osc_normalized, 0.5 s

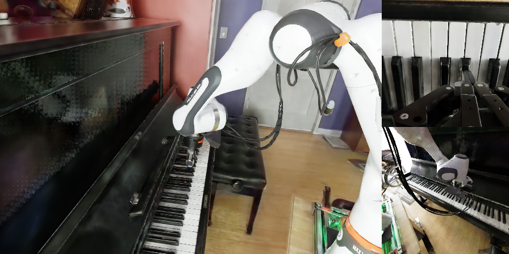R 555 -197 31, 3 1 -100, -31 95 0, 0. Camera 238 555 611, 36 -83 -43, -90 -43 8

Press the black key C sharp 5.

[-0.006, -0.001, -0.084, -0.002, 0.009, -0.007, 1.00]
